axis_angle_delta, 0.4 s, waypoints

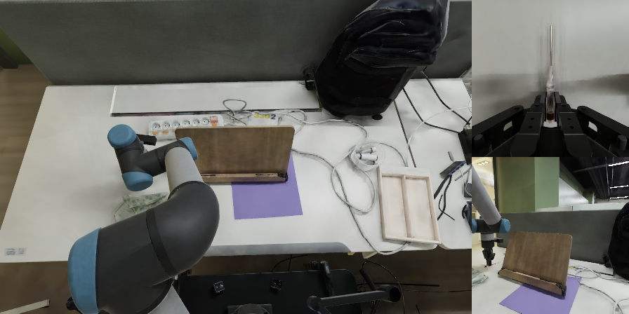R 541 361 42, 0 1 -100, -17 -98 -1, 9. Camera 152 40 1021, 41 -2 -91, -4 -100 0

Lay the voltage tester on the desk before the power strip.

position: -0.2 -0.2 -1.4; rotation: -0.11 0.34 -0.94 0.8; gripper: 0.0
